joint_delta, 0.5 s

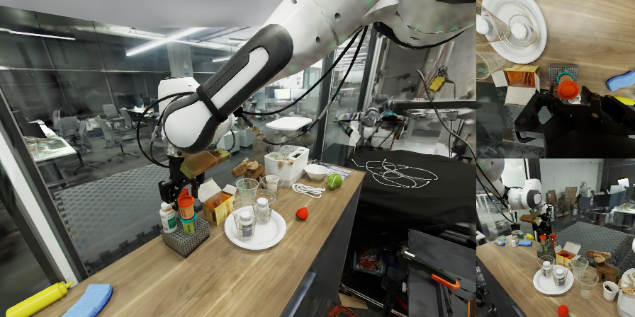R joints 4 46 13 -83 -15 135 15, 731 191 169, 13 2 -99, -12 99 0, 64. Camera 286 427 488, 64 -68 -37, -74 -67 -4

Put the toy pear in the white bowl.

R492456505472508481500518
